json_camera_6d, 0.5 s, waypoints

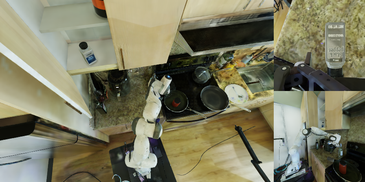R 193 78 1382, -26 59 77, -51 -76 41, 88. Camera 1446, 0 -44 -90
{"arm": {"position": [0.193, 0.078, 1.382], "rotation": [-0.822, 0.285, -0.493, -0.509, -0.756, 0.411], "gripper": 0.088}}

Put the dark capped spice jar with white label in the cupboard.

{"arm": {"position": [0.186, 0.139, 1.524], "rotation": [-0.795, 0.279, -0.538, -0.525, -0.761, 0.381], "gripper": 0.088}}
